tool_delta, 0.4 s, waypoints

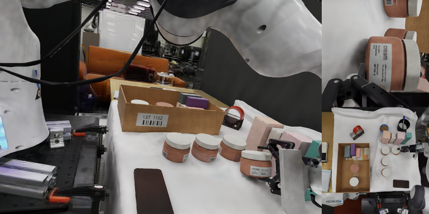R 367 283 499, -25 44 86, -13 -90 42, 89. Camera 347, 6 31 95, 98 -19 0

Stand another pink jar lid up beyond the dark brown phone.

R500500500501499501500
